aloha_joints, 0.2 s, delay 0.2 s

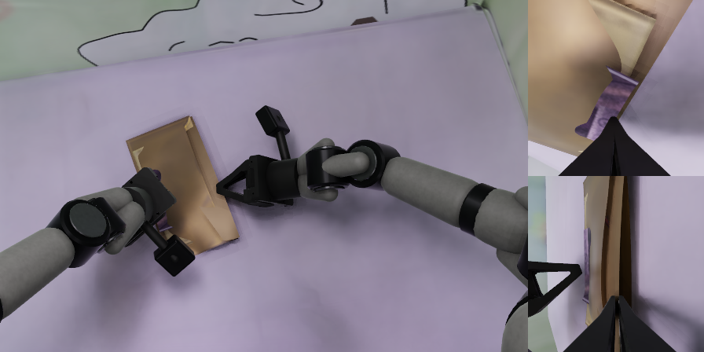R joints -32 28 -61 -79 100 28 -7, 430 68 22, 20 84 -50, 13 -53 -84, 3. L joints -53 55 -83 -98 -49 -2 -32, 421 183 20, 35 -14 -93, -46 84 -30, 0. Camera 24 71 1092, 36 -6 -93, -16 -99 0
[-0.921, 0.952, -1.455, -1.709, -0.861, -0.040, -0.564, 0.00, -0.558, 0.481, -1.061, -1.375, 1.752, 0.491, -0.123, 0.03]

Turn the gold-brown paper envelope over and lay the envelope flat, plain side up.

[-0.930, 0.963, -1.453, -1.714, -0.853, -0.059, -0.561, 0.00, -0.559, 0.484, -1.062, -1.373, 1.751, 0.492, -0.128, 0.00]
